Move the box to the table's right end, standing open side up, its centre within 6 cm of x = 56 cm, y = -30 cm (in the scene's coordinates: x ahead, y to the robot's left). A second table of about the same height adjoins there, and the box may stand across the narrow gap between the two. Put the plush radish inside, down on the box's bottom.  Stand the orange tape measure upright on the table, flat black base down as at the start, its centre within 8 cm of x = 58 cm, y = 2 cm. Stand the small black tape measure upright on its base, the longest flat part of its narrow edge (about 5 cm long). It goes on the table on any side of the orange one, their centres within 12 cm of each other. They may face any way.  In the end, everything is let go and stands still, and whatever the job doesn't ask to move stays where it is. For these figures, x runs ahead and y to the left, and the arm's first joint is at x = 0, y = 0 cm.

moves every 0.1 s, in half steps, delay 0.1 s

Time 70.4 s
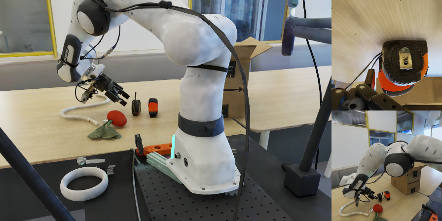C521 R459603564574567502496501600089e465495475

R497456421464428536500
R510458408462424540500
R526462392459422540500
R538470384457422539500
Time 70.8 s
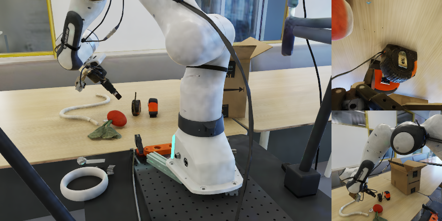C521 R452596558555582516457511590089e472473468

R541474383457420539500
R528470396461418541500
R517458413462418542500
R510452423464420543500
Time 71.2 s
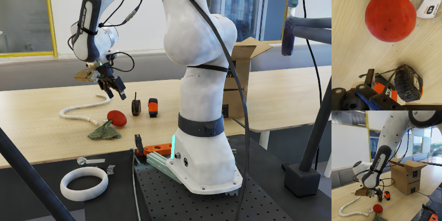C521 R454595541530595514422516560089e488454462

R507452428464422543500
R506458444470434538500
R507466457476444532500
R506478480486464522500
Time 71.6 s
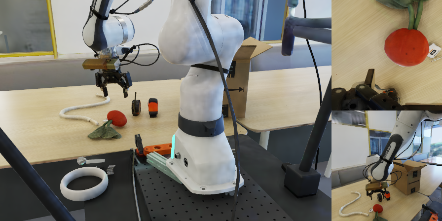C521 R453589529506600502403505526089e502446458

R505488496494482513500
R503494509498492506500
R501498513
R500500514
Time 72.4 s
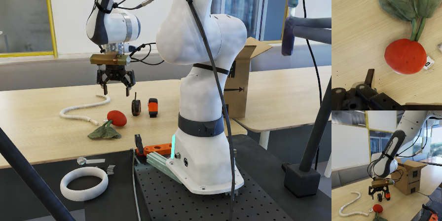C521 R455587528500600500401500517089e506444457

R494500508
R494502506
R496504502
R497506501
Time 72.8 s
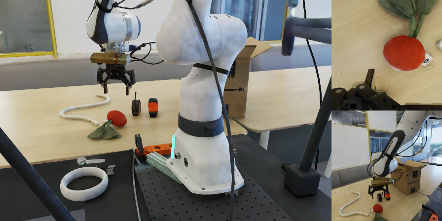C521 R454587529499600501401499517089e506444457

R500506500
R500506500
hold
hold
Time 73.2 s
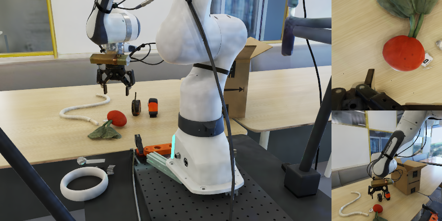C521 R454588529499600500401499517089e505444457

hold
hold
hold
hold
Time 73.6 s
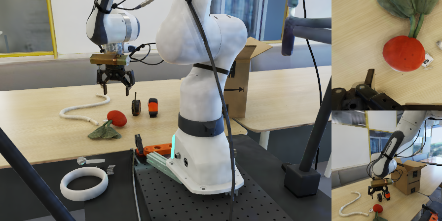C521 R454588529500600500401500517089e505445458

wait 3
R493530507
R486562514501498498500
R486592514
R485614516
R487622513
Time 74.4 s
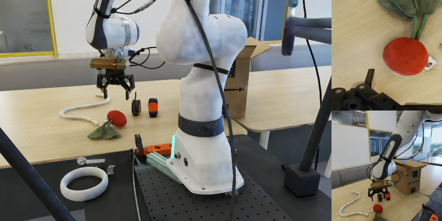C521 R454596529501600499401501517089e501448463

R488624511
R488602511
R488582511
R487550513
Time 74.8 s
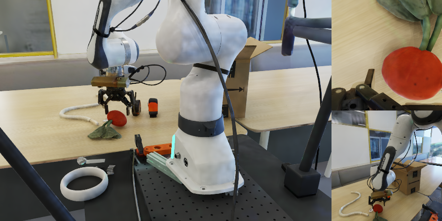C521 R454612529502600498402502517089e494456471

R488524511
R488508511502496504500
R490502508504496505500
R491502506
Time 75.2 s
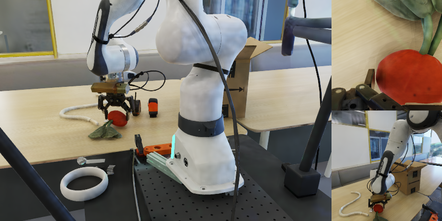C521 R453615530502600499401502517089e492459473

R495502504
R498504503
R502504501
R503504499
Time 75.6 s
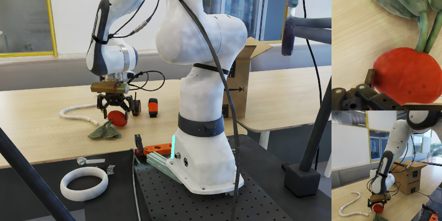C521 R452615531500600500401500516089e492459474

R504502498
R502500497
R501498496
R501498496
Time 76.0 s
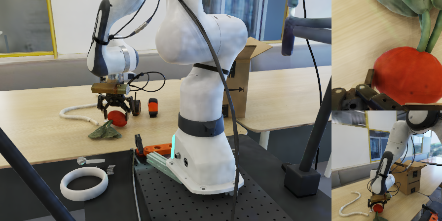C521 R452616531500600500401500516089e492459474

R502498497
R502498497
R501496498
R501496498
R500496500
R500496500
R500496500500500500460
R500496500500500500460
R500496500500500500460
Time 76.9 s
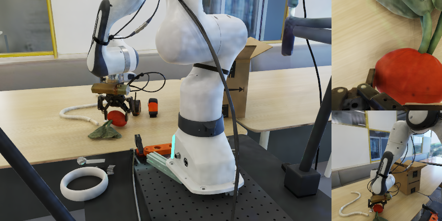C521 R452616531500600500401500516077e492459474

R501496498500500500460
R501498498498500499460
R501498498498500499460
R501498498498500499460
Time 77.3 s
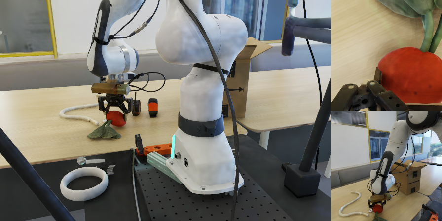C521 R452615531500600500401500516071e492459474

hold
hold
hold
hold
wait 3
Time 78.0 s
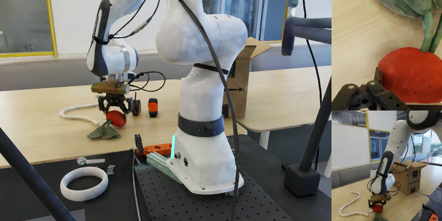C521 R452615531500600499401500516071e492459474

hold
hold
R501470503
R501440503
R520396513502520504490
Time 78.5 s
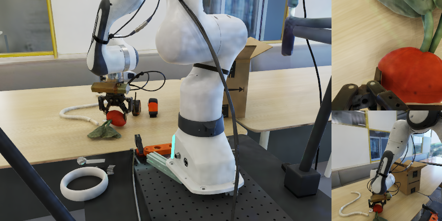C521 R452613531500600499401500516071e494457472

R542362523502540508490
R573342531501564513490
R592336535501580517490
R604338535501590520490
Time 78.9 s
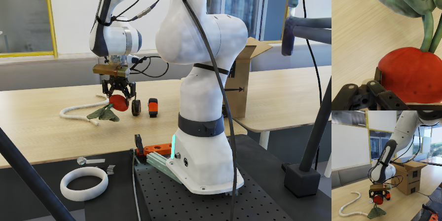C521 R458593537494600500408495539071e504448463

R607342535501594520490
R603346532501594520490
R599348532501594520490
R595350534500596522490
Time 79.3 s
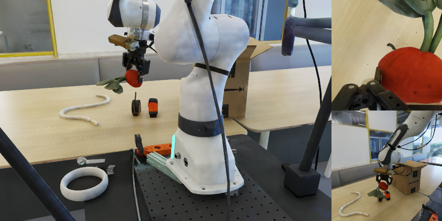C521 R474569544485599505437486576071e518439449

R596350537498596521490
R596352540498598521490
R598352543498598521490
R601354550498598518490
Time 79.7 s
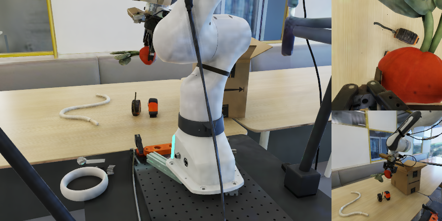C521 R488547550478597513481482597071e528436436

R605356555496598517490
R613364561492600516490
R620372565489602517490
R635396572483604518490
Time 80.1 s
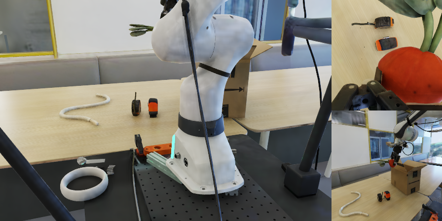C521 R503525556475594522531486594071e533436427

R644418576478604519490
R652460582472604520490
R655496588471602522490
R655536595468600522490
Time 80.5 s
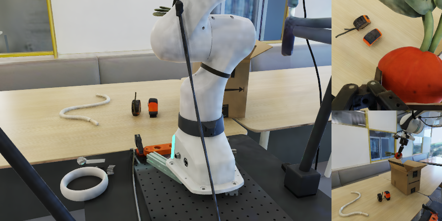C521 R525514562476594524573502568071e533436429

R656566598468596522490
R656584601468594522490
R659594600468594522490
R638584592472582517490
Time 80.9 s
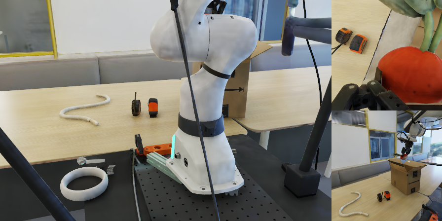C521 R547523571473594522594521527070e533437443

R620572584477568513490
R577546565484546506490
R543526550489528502490
R521510538494516498490
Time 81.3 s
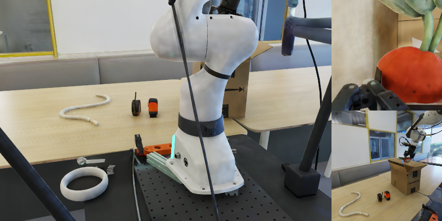C521 R560532578472594521596528500070e534441455

R513504530497510498490
R512502525497508498490
R512506522497508498490
R511508519497506498490
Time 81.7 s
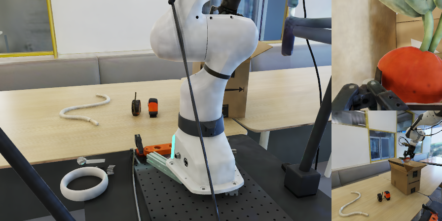C521 R561531580473594521596529497070e534442458

R510510514
R509508508
R506504502
hold
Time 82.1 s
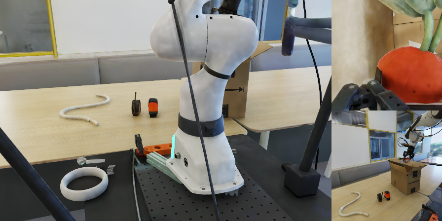C521 R562533582474594520596528495070e534443461

R501496496
R498494496
R498496496
R496498495
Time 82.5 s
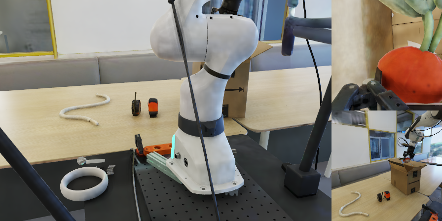C521 R562532582474594520596528495070e534443461

R496498495
R496498495
R496498495
R496498495
R492516480489498502490
R486534467476496503490
R485572464474496502490
R492608473474498500490
R496642488482500498490
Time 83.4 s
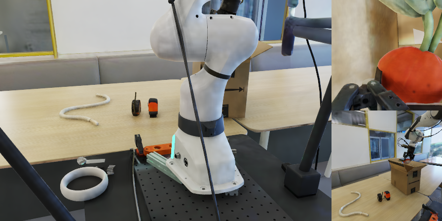C521 R559538577470595510595530494070e534444463

R498666496488500497490
R499674504496500495490
R498672511
R499662512
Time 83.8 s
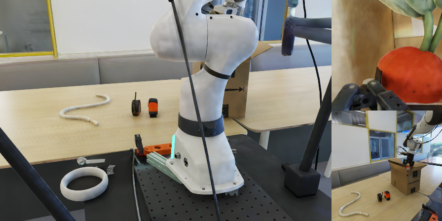C521 R558561575472596503596528492070e533449472

R499654512
R502646511
R502642511e495558569
R505638511e498560568
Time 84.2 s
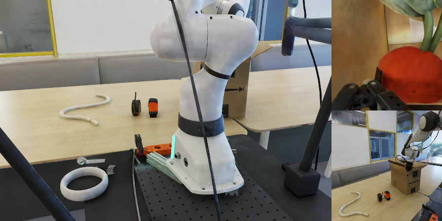C521 R557582575472596503596528492070e533455481

R508636510
R508630510
R507624512504498501490
R507602514
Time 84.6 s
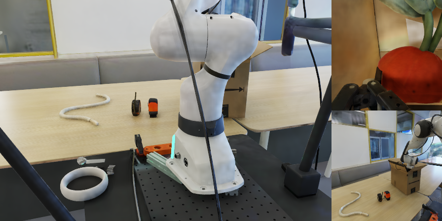C521 R556600574472596503596528492070e532463489

R511584519
R513556520
R512534522507500500490
R510520521507500500490
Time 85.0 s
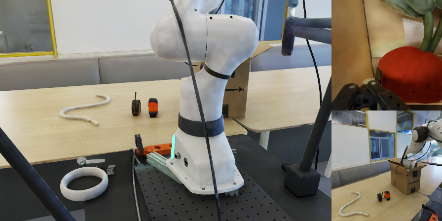C521 R556608574471596502595529492070e533467493

R510514518506500499490
R509514515
R510516514
R507516512
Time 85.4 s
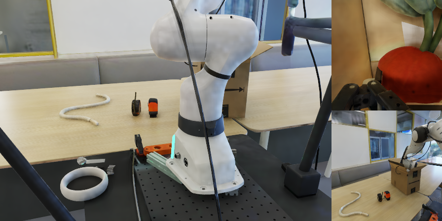C521 R557609575472596504595529492070e533468494

R507514507
R504508505
R501504503
hold
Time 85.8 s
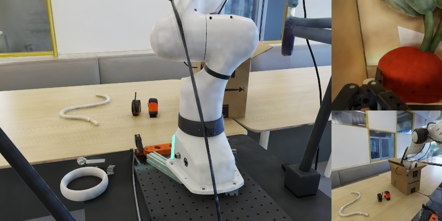C521 R558610576472596505596529492070e534470494

hold
hold
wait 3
R499498497500500500519
R499498497500500500519
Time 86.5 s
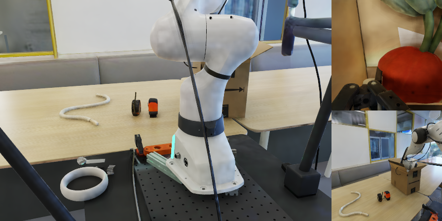C521 R558611576472596505596529492069e534470495

R499498497500500500519
R499498497500500500512
hold
hold
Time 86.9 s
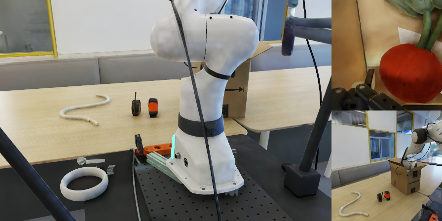C521 R558611576472596505596529492088e534469494

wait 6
R499464497
R499430497
R501378496
R501334488
R498308482
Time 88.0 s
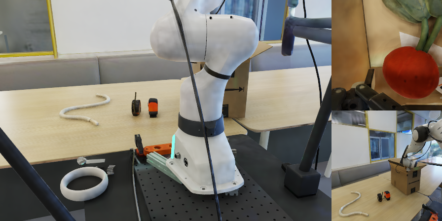C521 R559599579472596507596528494088e533464490

R497296476
R497300472493502500500
R499308468493502500500
R501314469494502498500
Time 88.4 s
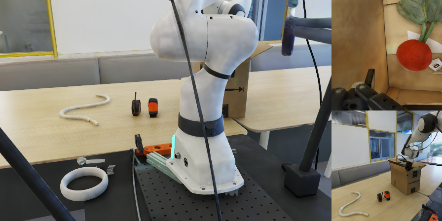C521 R559569579471595508595529495088e533453478

R503316473492504497500
R506316480492504497500
R507314486492504497500
R509340489492504497500
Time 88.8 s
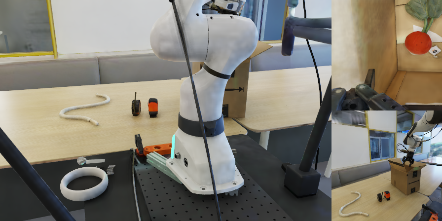C521 R558541577470595508595530495088e533445466

R511366491492504497500
R510422492491504496500
R512464493490504493500
R512494493490504493500
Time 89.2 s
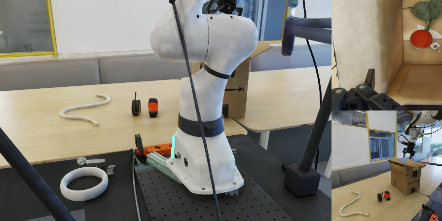C521 R558524577469595509595531496088e534443461

R512504493490504493500
R511504495490504493500
R511504495490504493500
R508502498493504496500
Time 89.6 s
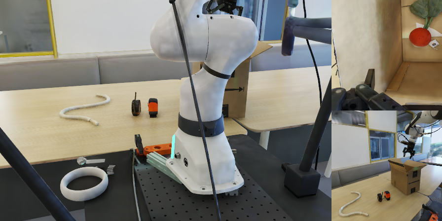C521 R559524576471595507595530494088e534443461

R508500503495502497500
R507500504
R505500503
hold
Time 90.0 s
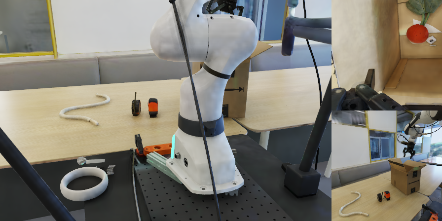C521 R560524576472596505596528493088e534443463

hold
hold
hold
hold
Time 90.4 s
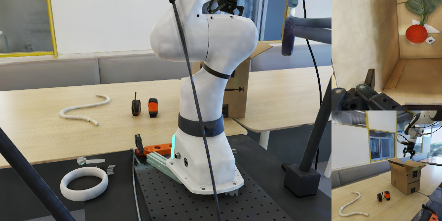C521 R560525576472596505596528493088e534444463

hold
hold
hold
hold
